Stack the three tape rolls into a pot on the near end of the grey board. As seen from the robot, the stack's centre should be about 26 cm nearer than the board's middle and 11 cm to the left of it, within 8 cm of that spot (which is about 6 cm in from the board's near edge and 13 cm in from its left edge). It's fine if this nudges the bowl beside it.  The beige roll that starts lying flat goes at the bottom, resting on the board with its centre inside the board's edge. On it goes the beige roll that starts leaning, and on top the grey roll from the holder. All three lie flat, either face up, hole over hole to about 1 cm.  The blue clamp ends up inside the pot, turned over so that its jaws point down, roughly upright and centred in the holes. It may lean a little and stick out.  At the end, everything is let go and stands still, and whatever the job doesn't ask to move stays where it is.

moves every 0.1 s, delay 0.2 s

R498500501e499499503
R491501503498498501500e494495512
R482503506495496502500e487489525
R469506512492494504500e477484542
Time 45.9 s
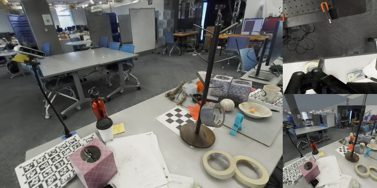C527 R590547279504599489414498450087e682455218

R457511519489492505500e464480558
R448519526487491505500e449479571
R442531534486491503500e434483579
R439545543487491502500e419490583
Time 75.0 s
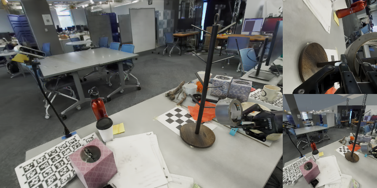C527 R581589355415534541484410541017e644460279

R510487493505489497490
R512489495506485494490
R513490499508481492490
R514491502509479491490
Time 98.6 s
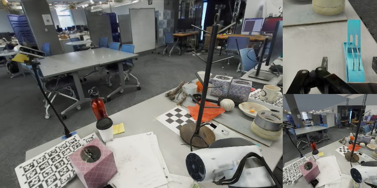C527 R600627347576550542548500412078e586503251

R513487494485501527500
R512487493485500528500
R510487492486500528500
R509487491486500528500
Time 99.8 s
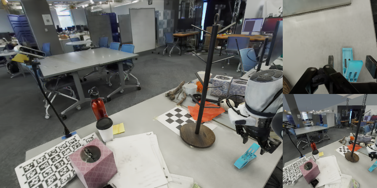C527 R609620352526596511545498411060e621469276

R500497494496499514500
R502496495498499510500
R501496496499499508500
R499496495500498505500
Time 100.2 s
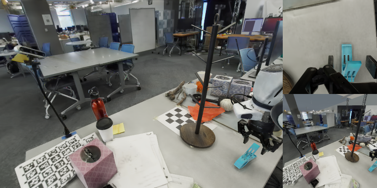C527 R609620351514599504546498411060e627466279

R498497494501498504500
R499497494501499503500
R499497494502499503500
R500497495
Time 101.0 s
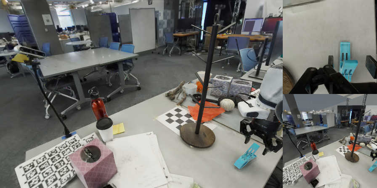C527 R609619350508600504547500412060e631465280

hold
R500502501
R500502501
R500502502
R500502502
R500502502
R500502501
R500502501500500499460
R500502501500500499460
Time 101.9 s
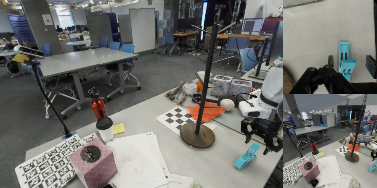C527 R609618349507600504547500412060e632464279

R500502501500500499460
R500502501500500499460
R499501501500500499460
R499501502500500499470
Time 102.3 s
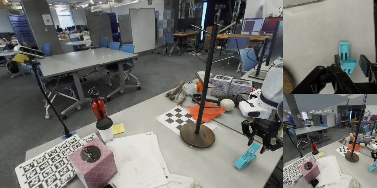C527 R609619349507600504547500412035e632464280

R499500502500500500477
R499500501500500500477
R500500501500500500477
hold
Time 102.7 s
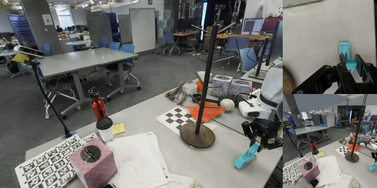C527 R609619350507600504547500412023e631465280

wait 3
R500494500
R500487500
R501470502503499495490
R502453503505499490490
R503443503509499484490
R501440501512499482490
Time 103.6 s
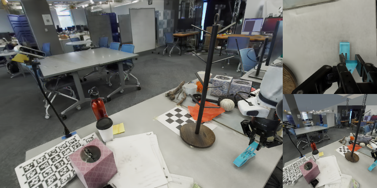C527 R609617352510599506549501413023e631464278

R503442501514499480490
R505446502515500479490
R509450505516500479490
R512452508516499479490
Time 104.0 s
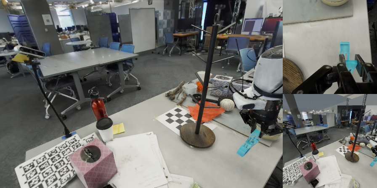C527 R608601354528594519553501415023e633459269

R517456512516499479490
R520458514517499479490
R524462518517499479490
R527465520517498479490
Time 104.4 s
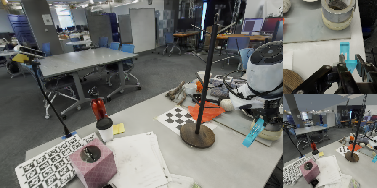C527 R611589357547581534556502417023e633457264

R532469523518498478490
R535473526518498478490
R538479528518498478490
R539483529518498478490
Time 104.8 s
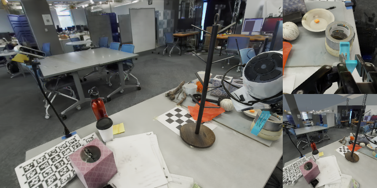C527 R619580362562563547559501419023e632457262

R529488523514498484490
R529489523514498484490
R528487523513498485490
R524488520512498487490
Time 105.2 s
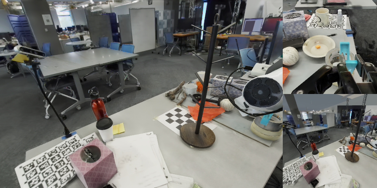C527 R629576370571543556562500421023e626461264

R522489518511498488490
R519490516511498489490
R517491515510498490490
R513492512508498493490
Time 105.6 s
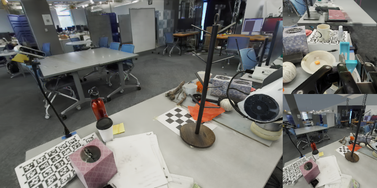C527 R637574375575528560563499422023e620464265

R511494510507499494490
R510494508507499495490
R510495508507499495490
R510496508506498496490
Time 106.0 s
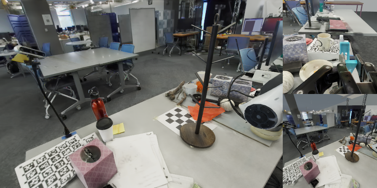C527 R640574378576519563564498423023e616468266

R508496506505499497490
R506498505505499498490
R505501504504499499490
R504500504504499499490
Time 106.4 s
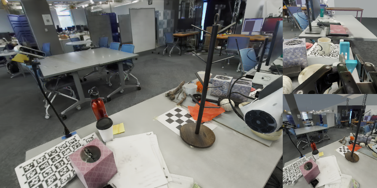C527 R642574380576514564564498424023e613470267

R504499503503499499490
R503498503503499500490
R502497502
R502497502
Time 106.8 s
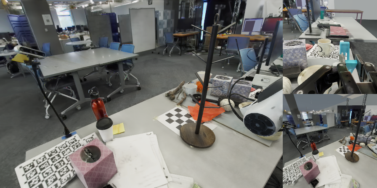C527 R643575380576512564565498424023e611472267

R502497502
R503497501
R503498500
R504499499
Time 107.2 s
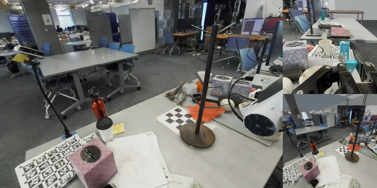C527 R643574381575511565565499424023e611472267

R503500498
R503500498
R502501498
R501500498
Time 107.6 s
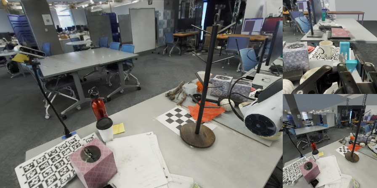C527 R643574381575511565565500424023e611472267

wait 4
R500505499
R500511499
R499526499
R499541500
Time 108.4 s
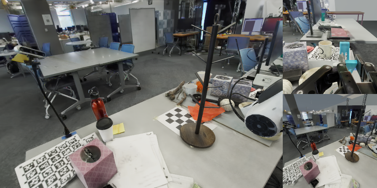C527 R644574381575511565565500424023e611472268

R499552501
R499559503
R498556506
R497552507
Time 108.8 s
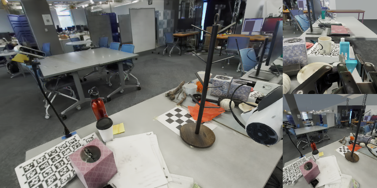C527 R644582379575511565566500425023e608476269

R496546507
R497542507
R497535506
R498529505
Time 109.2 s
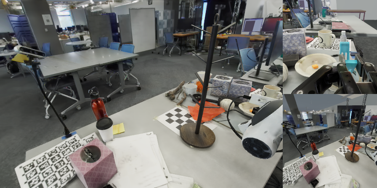C527 R644594379574510566566499425023e601485273

R498522504
R499518503
R499515503499502502490
R499514502499502502490
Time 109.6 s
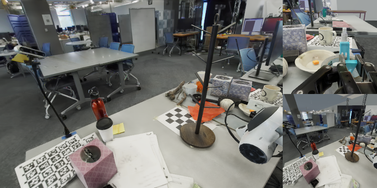C527 R644599380574509566567499425023e598490274

R499514501499502502527
R499513501499502502527
R499511501499502501527
R499508501499501500520
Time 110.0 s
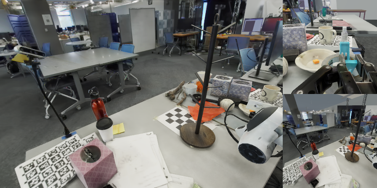C527 R643600380575510566566500425026e598491275

R497501499499501500511
R495493497
R486480490497500502500
R478468484495500504500
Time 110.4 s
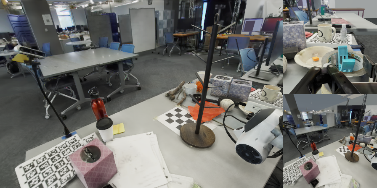C527 R643602380575511565565501424050e597493275

R470463477490500509500
R467461471486500514500
R469464468483500517500
R473469467481500519500
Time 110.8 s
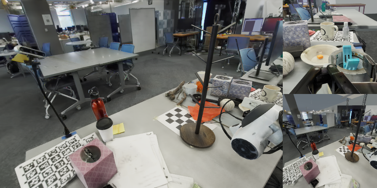C527 R636598379575517564565502424050e600487273

R485478472485500514500
R487482472485499513500
R489487473486499512500
R491490476487499510500
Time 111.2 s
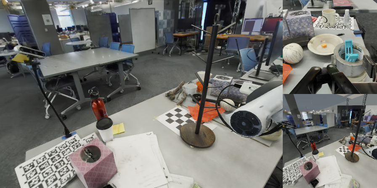C527 R626590375571537561564503424050e611472269

R491490478489499509537
R492491480490498508537
R493492481490498508535
R496494482491498506526
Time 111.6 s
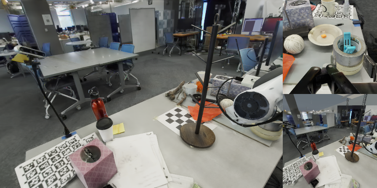C527 R622588371567548557564502423056e618466267

R497494483492498506518
R497495483492498505510
R496495483492498505500
R497496484493498504500
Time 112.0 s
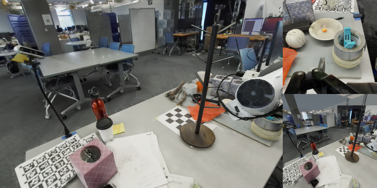C527 R619586369563555554564502423087e623463266

R498496484493498504500
R500497485494498503500
R501498486495498502500
R502499487495498501500
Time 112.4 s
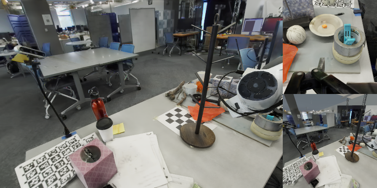C527 R618585368561559553564502423087e625461265

R503500488496498501500
R503500488496498501500
R503500488496498501500
R503499490497498501500
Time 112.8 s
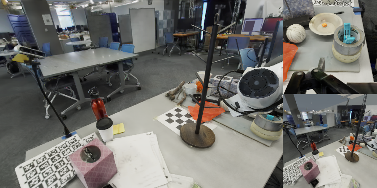C527 R617585368561560552564502423087e626461265

R502498493
R501498496
hold
hold
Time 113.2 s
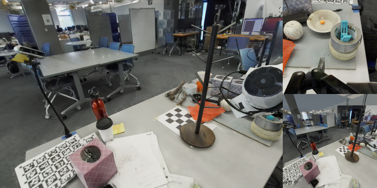C527 R618585365560562551565500424087e628459264

R500500503
R499501503
R499501503
R499500503
R500501503
R500501503
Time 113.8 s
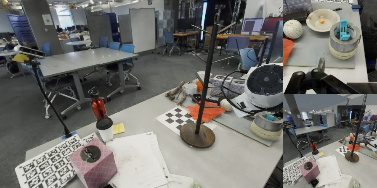C527 R618585364559563551565500424087e630459264

R500501502
R500501502
R500501502
R499501502
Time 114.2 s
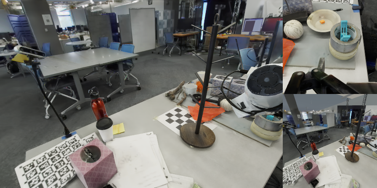C527 R618584364559562551566500425087e630459264

R499500502
R499499502
R499499502
hold
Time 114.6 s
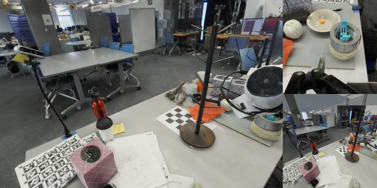C527 R618585365559562551566499425087e629459264

hold
hold
hold
hold
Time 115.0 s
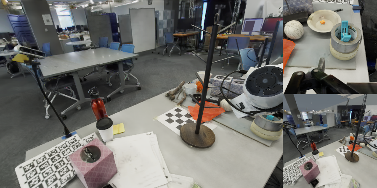C527 R618585365559562551565500424087e629459264

done
